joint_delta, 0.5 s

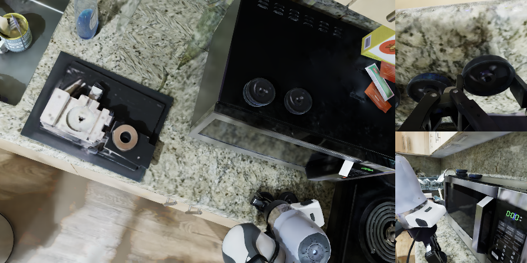R joints -15 6 -10 -149 12 176 -9, 465 -240 25, 31 -16 -94, 45 89 -1, 60. Camera 452 208 1006, 21 -25 -95, -5 -97 24

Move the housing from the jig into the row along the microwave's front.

R487522518538519480474460
